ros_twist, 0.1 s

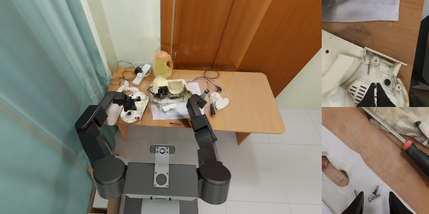R 646 -278 54, 41 -39 -82, -69 -72 0, 29. L 540 213 102, 9 -46 -88, -98 -18 -1, 2. Camera -139 -5 1194, 54 3 -84, 4 -100 0

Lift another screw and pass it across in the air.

right_twist: {linear: {x: 0.006, y: -0.002, z: -0.016}, angular: {x: 0.00, y: 0.02, z: -0.09}}
right_gripper: {position: 0.030}
left_twist: {linear: {x: 0.000, y: 0.000, z: 0.000}, angular: {x: 0.00, y: 0.00, z: 0.00}}
left_gripper: {position: 0.000}
